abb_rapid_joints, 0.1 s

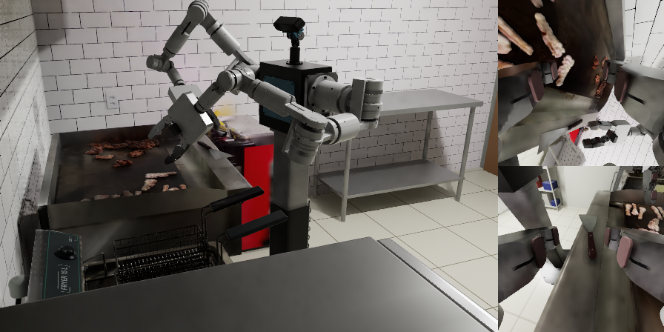R joints 49 73 51 99 -131 -94 20, 278 -285 491, 1 85 -53, 100 -2 -1, 101. L joints -4 76 -16 -86 -92 58 -94, 597 -76 508, 24 -70 -67, 22 -63 74, 102. Torso joints 338. Base. Camera 1294 1555 1069, -53 -78 -34, -83 56 0
T_ROB_R: MoveAbsJ [49.4,72.5,50.8,98.6,-130.8,-93.7,20.4], vmax, fine, tool0;
T_ROB_R: g_MoveTo 101.0;
T_ROB_L: MoveAbsJ [-4.1,75.7,-15.5,-85.8,-91.6,58.5,-93.7], vmax, fine, tool0;
T_ROB_L: g_MoveTo 102.0;
Set_torso [338.0];
Set_base [0.0,0.0,0.0];

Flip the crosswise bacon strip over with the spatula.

Set_base [9.2,-4.7,0.3];
